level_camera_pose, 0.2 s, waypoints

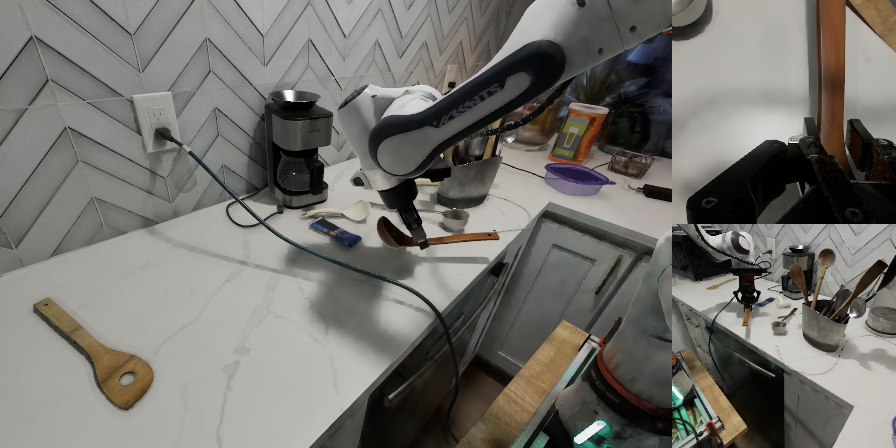R 215 409 602, 53 85 -1, 3 -3 -100, 23. Camera 464, 3 53 84, 100 -6 0
R554602401553585499503497400023

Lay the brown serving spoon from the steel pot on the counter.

R554607402553585503506500400000
